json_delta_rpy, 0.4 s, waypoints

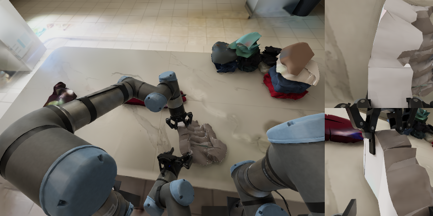R 256 -30 103, 86 -29 -43, -14 -92 36, 86. L 354 -28 135, -35 -29 -89, 29 -94 19, 42. Camera 7 4 875, 54 11 -84, 13 -99 -4

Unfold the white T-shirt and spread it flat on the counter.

{"right": {"position": {"x": -0.5, "y": 0.1, "z": 1.5}, "rotation": {"roll": -0.6, "pitch": -3.7, "yaw": 1.7}, "grip": 1.00}, "left": {"position": {"x": 2.7, "y": 1.1, "z": 0.0}, "rotation": {"roll": 0.1, "pitch": -0.3, "yaw": 0.1}, "grip": 0.06}}
